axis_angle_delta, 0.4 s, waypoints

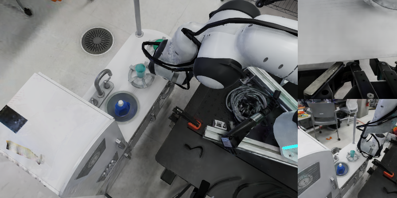R 478 -153 -33, 10 -18 -98, 5 -98 18, 24. Camera 283 408 1081, 20 -29 -94, -82 -57 0

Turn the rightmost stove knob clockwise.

position: -0.6 0.0 0.1; rotation: -0.23 0.37 -0.90 0.3; gripper: 2.4
